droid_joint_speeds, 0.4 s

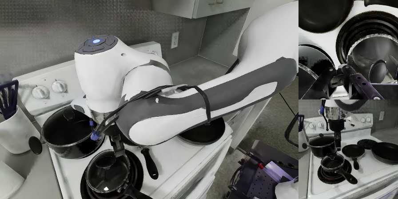R joints 27 25 16 -85 -14 114 -23, 557 433 166, 12 -2 -99, -92 37 -12, 59. Camera 287 548 589, 54 -54 -64, -71 -71 0

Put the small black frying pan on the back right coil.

[-0.14, -0.39, -0.03, -0.66, -0.12, 0.50, -0.33, 0.53]
